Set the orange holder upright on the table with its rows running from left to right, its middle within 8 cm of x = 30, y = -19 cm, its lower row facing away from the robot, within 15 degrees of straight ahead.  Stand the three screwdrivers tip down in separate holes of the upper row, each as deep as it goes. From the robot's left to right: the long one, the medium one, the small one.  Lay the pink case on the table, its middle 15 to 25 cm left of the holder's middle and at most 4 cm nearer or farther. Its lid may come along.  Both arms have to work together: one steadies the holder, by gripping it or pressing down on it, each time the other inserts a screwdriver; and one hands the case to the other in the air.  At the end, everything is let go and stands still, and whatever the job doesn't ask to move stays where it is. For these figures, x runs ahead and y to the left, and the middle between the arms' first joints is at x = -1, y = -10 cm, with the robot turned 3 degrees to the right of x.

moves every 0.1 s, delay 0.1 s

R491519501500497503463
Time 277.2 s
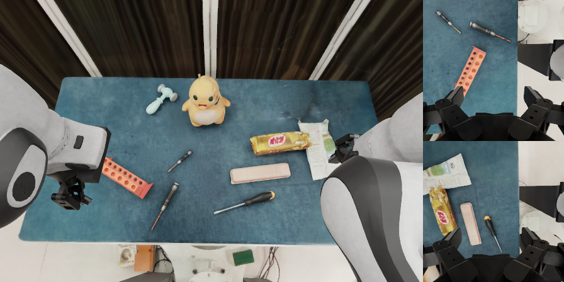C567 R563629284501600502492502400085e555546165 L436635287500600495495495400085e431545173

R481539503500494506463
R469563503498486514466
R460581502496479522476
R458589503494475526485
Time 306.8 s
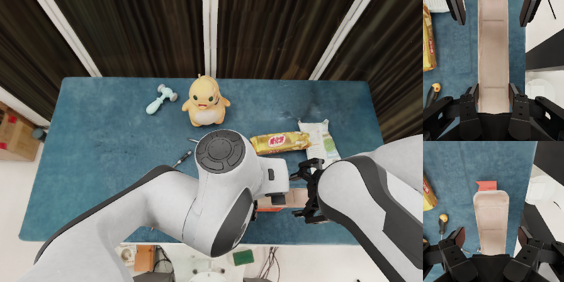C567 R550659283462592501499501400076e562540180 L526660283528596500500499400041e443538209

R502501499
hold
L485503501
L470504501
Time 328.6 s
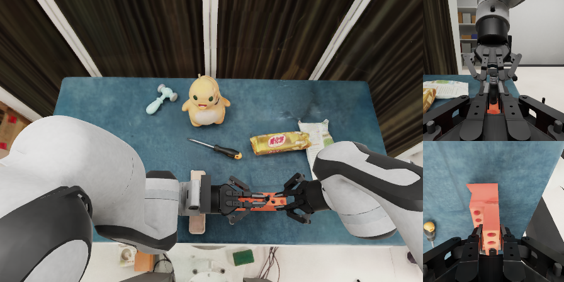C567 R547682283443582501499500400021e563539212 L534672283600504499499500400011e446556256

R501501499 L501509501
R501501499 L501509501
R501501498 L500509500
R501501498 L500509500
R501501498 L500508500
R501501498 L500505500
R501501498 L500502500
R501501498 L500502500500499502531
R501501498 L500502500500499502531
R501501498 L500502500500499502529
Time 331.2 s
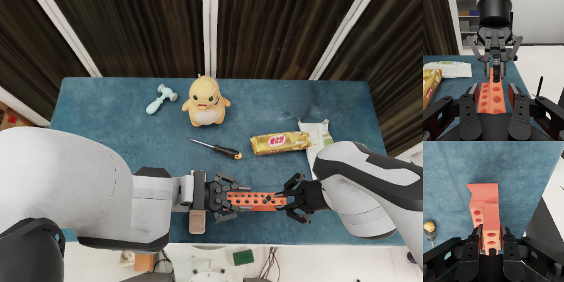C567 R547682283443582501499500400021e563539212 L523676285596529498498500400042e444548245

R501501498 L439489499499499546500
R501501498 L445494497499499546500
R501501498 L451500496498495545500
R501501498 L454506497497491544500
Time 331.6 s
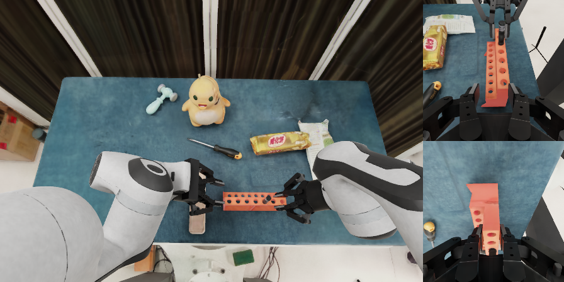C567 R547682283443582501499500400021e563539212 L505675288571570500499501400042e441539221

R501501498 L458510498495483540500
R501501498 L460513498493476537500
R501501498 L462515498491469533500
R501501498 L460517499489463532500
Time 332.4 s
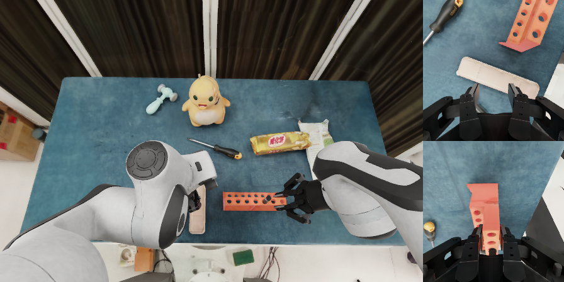C567 R547682283443582501499500400021e563539212 L486679291513599506539500408042e443539212

R501501498 L451530502475444527500e486510570
R501501498 L451534505473443525500e478515585
R501501498 L454539507478453518500e475518585
R501501498 L461543508483465511500
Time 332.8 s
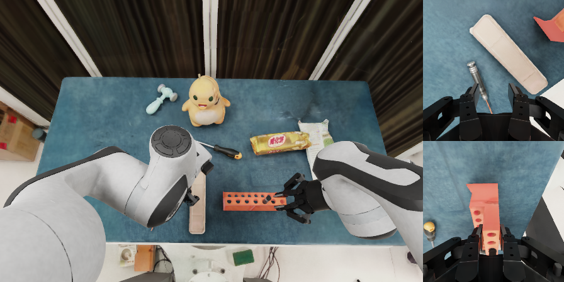C567 R547682283443582501499500400021e563539212 L475684290491599491576501435042e442540221

R501501498 L477535503488479504500
R501501498 L490524498491488503500
R501501498 L497512497494494503500
R501501498 L498505498496497503500
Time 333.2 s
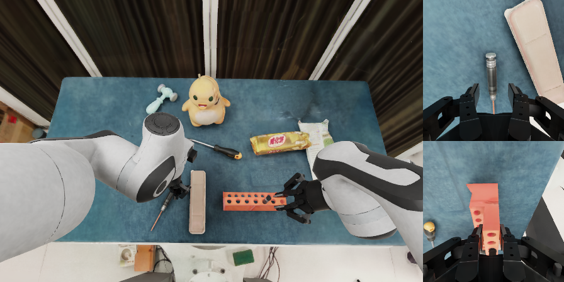C567 R547682283443582501499500400021e563539212 L468693292491597480589499454042e437543236

R501501498 L496502498497498503500
R501501498 L494502497497499503500
R501501498 L494503497497499503500
R501501498 L495503498497499502500
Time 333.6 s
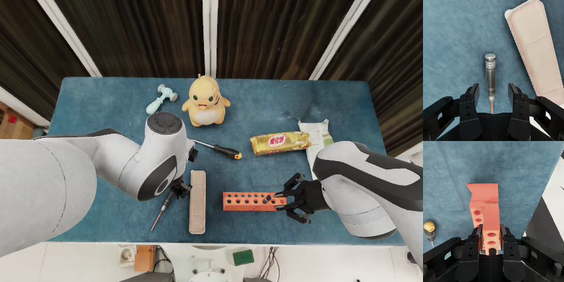C567 R547682283443582501499500400021e563539212 L468693292490597479589500455042e437544237

R501501498 L497503499
R501501498 L498502500
R501501498 L499502501
R501501498
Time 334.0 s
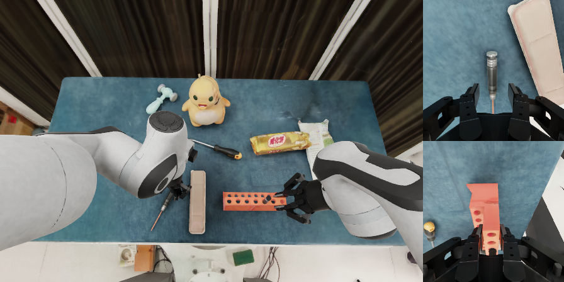C567 R547682283443582501499500400021e563539212 L467694292488597476590500456042e436544238

R501501498
R501501498
R501501498
R501501498
R501501498 L498506499
R501501498 L497513498
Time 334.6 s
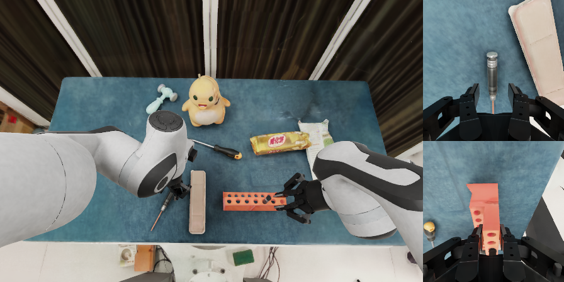C567 R547682283443582501499500400021e563539212 L467694292489596476590500456042e436544239

R501501498 L497518496
R501501498 L499522495
R501501498 L501522496
R501501498 L503520497
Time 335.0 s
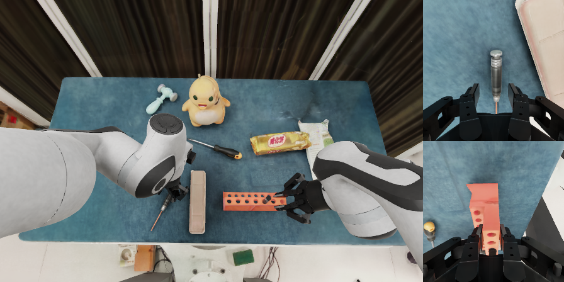C567 R547682283443582501499500400021e563539212 L465698291487596475589501455042e435546243

R501501498 L504515498
R501501498 L505509499502500498500
R501501498 L505505501503500498500
R501501498 L505503502503500498500
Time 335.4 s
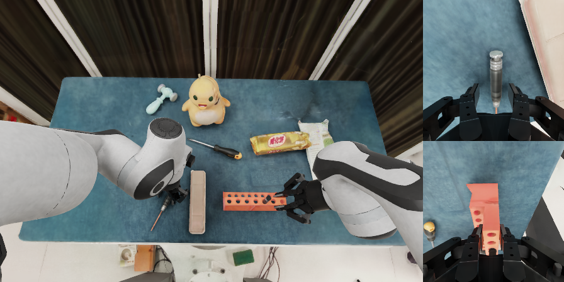C567 R547682283443582501499500400021e563539212 L465701290487596474589500455042e434547246

R501501498 L504502502503500499460
R501501498 L504502501503500499460
R501501498 L503502500502500499462
R501501498 L502502498501500499472
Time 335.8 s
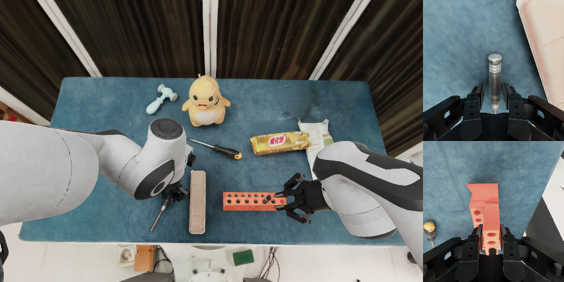C567 R547682283443582501499500400021e563539212 L466701291488596476589500455023e434548246

R501501498 L500502498501499500481
R501501498 L499502498500499500485
R501501498 L499502498500499500485
R501501498 L499502498500500499485
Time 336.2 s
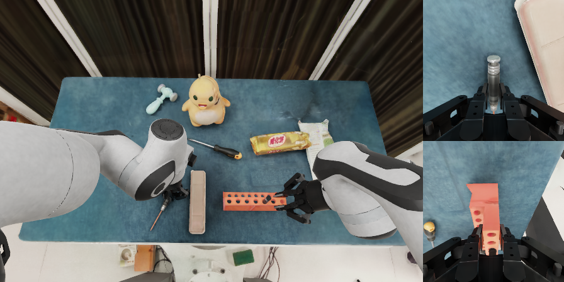C567 R547682284443582501499500400021e563539212 L466701291488596477590500455015e434548246

R501501498 L499502498
R501501498 L499502498
R501501498 L499502498
R501501498 L499502498
R501501498 L499501498
R501501498 L499501498
R501501498 L499502498
R501501498 L499502498
R501501498 L499501498
R501501498 L499501498
R501501498 L499502498
R501501498 L499502498
R501501498 L504487497503507498490
R501501498 L508472497505515496490
R501501498 L514459497510528492490
R501501498 L516449496515537490490
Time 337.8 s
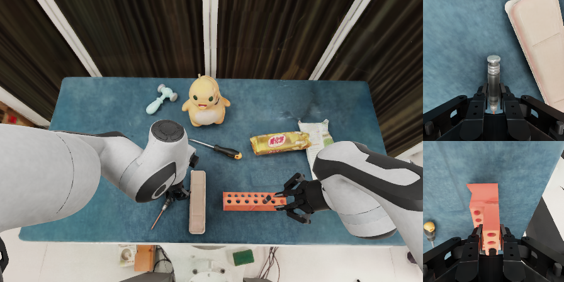C567 R547682284443582501499500400021e563539212 L469700291490597479586498449015e436546243

R501501498 L512447495518542488490
R501501498 L506448493519545488490
R501501498 L503452492519545485490
R501501498 L507454493518546482490
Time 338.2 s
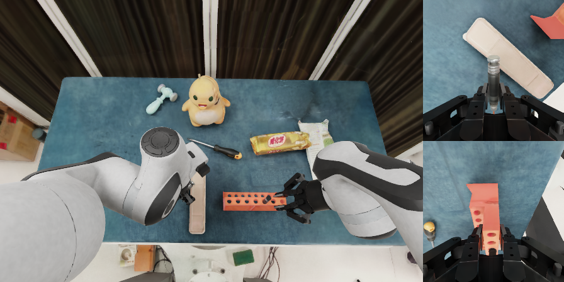C567 R547682284443582501499500400021e563539212 L477687291502600494561494421015e441540224

R501501498 L513453493516547476490e491495429
R501501498 L519452494515547471490e480497442
R501501498 L528446493513542463490e473498451
R501501498 L537441490511537456490e469499459
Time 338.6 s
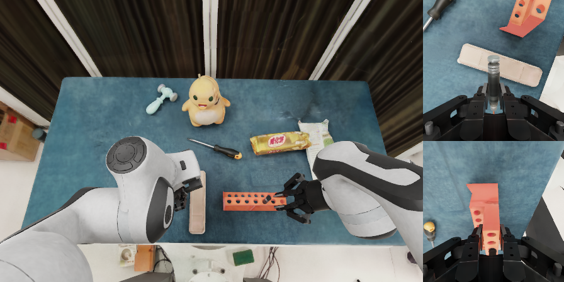C567 R547682284443582501499500400021e563539212 L480678290520598503528497404015e441538208

R501501498 L548433489509527448490e468500464
R501501498 L556426490509518442490
R501501498 L563421493509511440490
R501501498 L565421494508506443490
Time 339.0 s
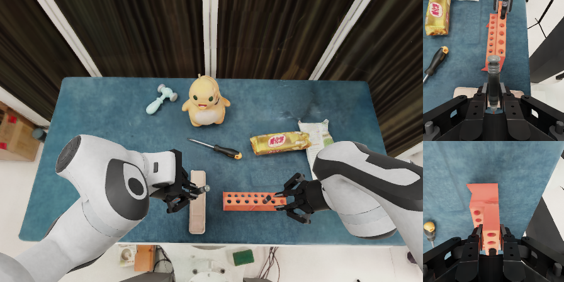C567 R547682284443582501499500400021e563539212 L490664287562579499504495400015e434538202

R501501498 L568428494507504449490
R501501498 L570434494506502454490
R501501498 L564457496506502468490
R501501498 L557478497505502479490
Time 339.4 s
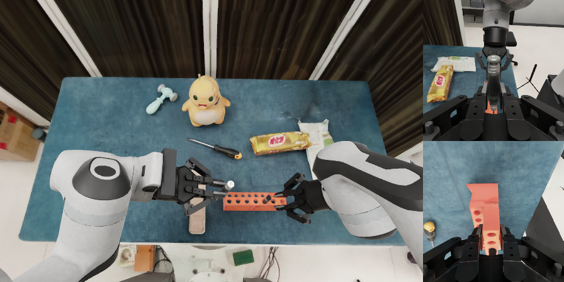C567 R547682284443582501499500400021e563539212 L508646284591540499501496400015e430538202

R501501498 L542496501504502487490
R501501498 L532504504504502491490
R501501498 L524506507504501493490
R501501498 L520506508504501494490
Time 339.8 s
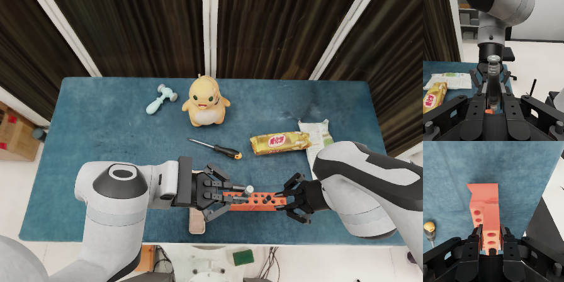C567 R547682284443582501499500400021e563539212 L518647282595531499500496400015e433538209

R501501498 L517500508504501494490
R501501498 L515494508504501495490
R501501498 L514489507505501494490
R501501498 L514486507505501494490
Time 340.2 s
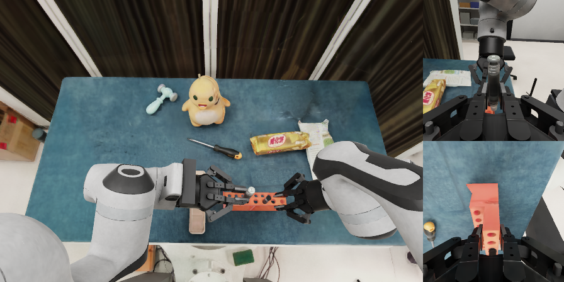C567 R547682284443582501499500400021e563539212 L519651282595531498500496400015e435538213

R501501498 L513486506505501494490
R501501498 L513486505504501494490
R501501498 L510489505503501496490
R501501498 L506493504502500497490
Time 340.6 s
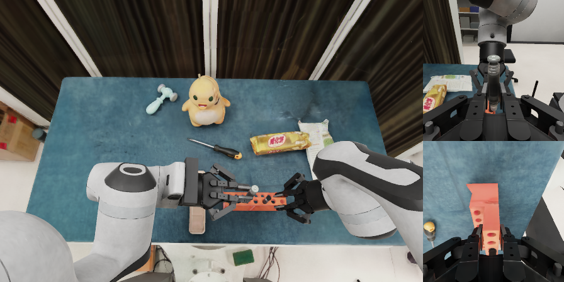C567 R547682284443582501499500400021e563539212 L522648283596528499499498400015e436538214

R501501498 L502497503
R501501498 L499500502
R501501498 L498501500
R501501498 L498501500
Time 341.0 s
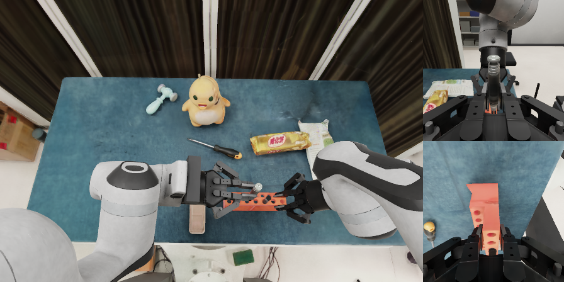C567 R547682284443582501499500400021e563539212 L523647284597526499499500400015e436538214

R501501498
R501501498
R501501498
R501501498
R501501498 L499501498
R501501498 L499502498
R501501498 L499505498
R501501498 L499507498
R501501498 L499507498
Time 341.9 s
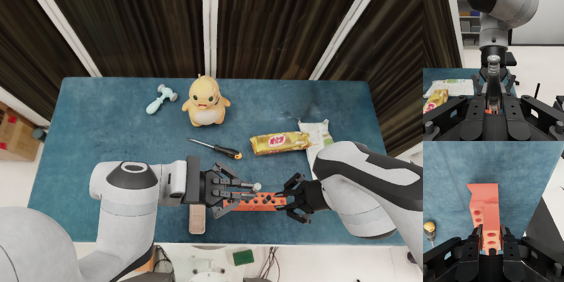C567 R547682284443582501499500400021e563539212 L523648284597526499499500400015e436538215

R501501498 L499505498
R501501498 L500503499
R501501498
R501501498
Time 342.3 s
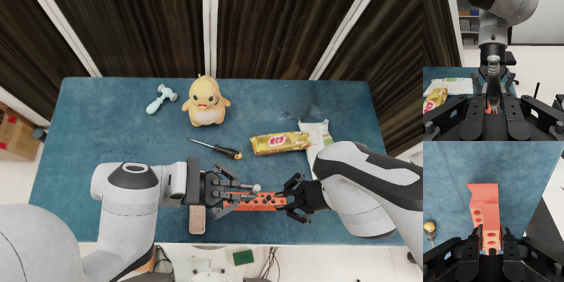C567 R547682284443582501499500400021e563539212 L523649283596526499499499400015e437538216

R501501498
R501501498 L499504499
R501501498 L499507499
R501501498 L499508499
R501501498 L499510499
R501501498 L499510500
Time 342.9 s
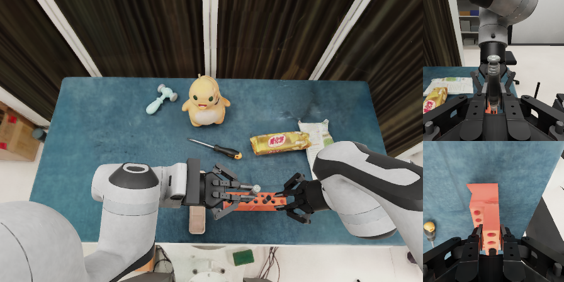C567 R547682284443582501499500400021e563539212 L523650283596526499499500400015e437538217

R501501498 L499509500
R501501498 L500509501
R501501498 L500509502
R501501498 L500508502
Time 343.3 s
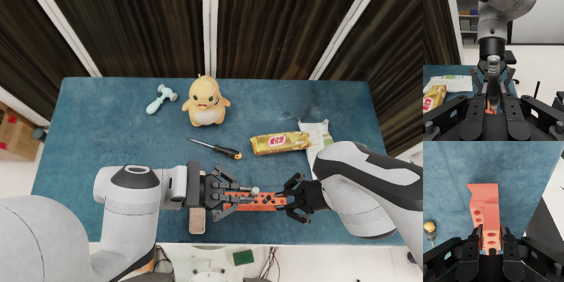C567 R547682284443582501499500400021e563539212 L523653283596526499499500400015e438539220

R501501498 L500509502
R501501498 L500509503
R501501498 L501509503
R501501498 L501510503
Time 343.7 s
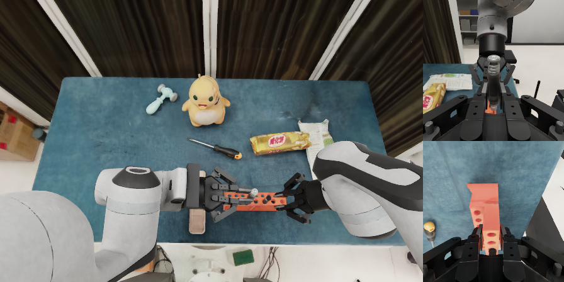C567 R547682284443582501499500400021e563539212 L522656282597526499499500400015e439539222

R501501498 L501510503
R501501498 L501509503
R501501498 L501510503
R501501498 L501510504
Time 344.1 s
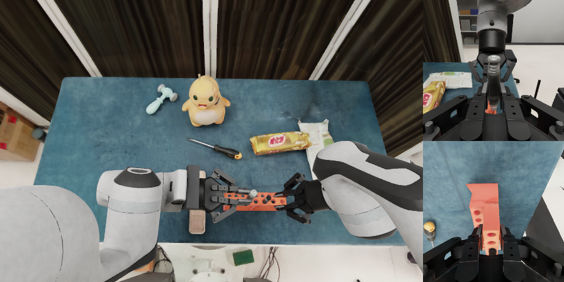C567 R547682284443582501499500400021e563539212 L522658282597526499499500400015e440540224

R501501498 L501510504
R501501498 L501510504
R501501498 L501511504
R501501498 L501510504
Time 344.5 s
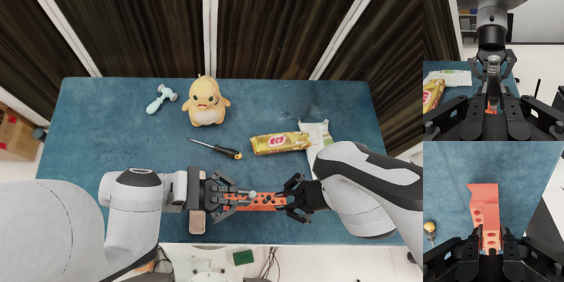C567 R547682284443582501499500400021e563539212 L522661282597526499499500400015e441541227

R501501498 L501510503
R501501498 L501511504
R501501498 L501510504
R501501498 L501510504
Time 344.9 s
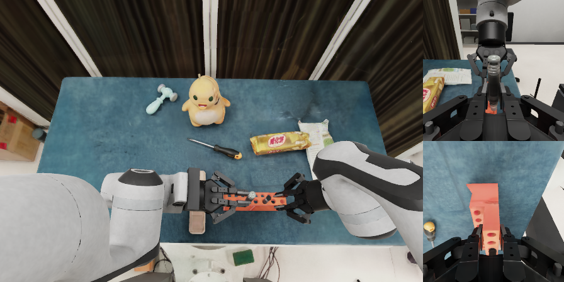C567 R547682284443582501499500400021e563539212 L522663282597526499499500400015e442542230

R501501498 L501511504
R501501498 L501510503
R501501498 L501511503
R501501498 L501511503
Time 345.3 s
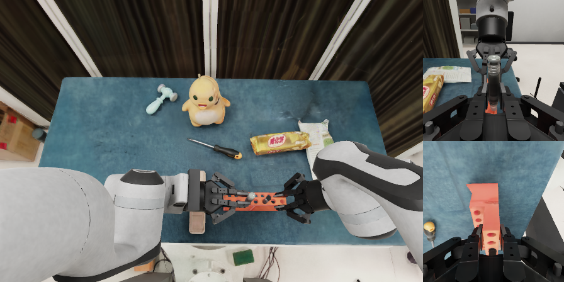C567 R547682284443582501499500400021e563539212 L522666282597526499499500400015e443543232

R501501498 L501510503
R501501498 L500512503
R501501498 L500513502
R501501498 L500512502
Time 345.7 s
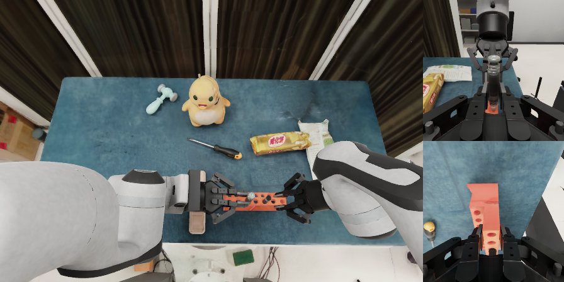C567 R547682284443582501499500400021e563539212 L523668283597526500500500400015e444544235

R501501498 L500513501
R501501498 L500514501
R501501498 L500514500
R501501498 L500511500
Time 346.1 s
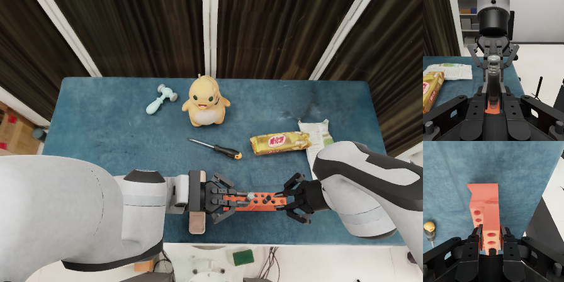C567 R547682284443582501499500400021e563539212 L523670283597526500500500400015e445545237

R501501498 L500508500
R501501498 L500506500
R501501498 L500505500
R501501498 L500505500
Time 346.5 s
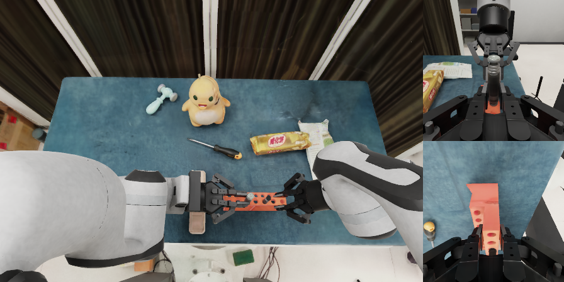C567 R547682284443582501499500400021e563539212 L523671283597525500500500400015e446545239

R501501498 L500505500
R501501498 L499505500
R501501498 L499505500
R501501498 L499505500
R501501498 L499505500
R501501498 L499503500
R501501498 L499502500
R501501498 L499502500500501502527
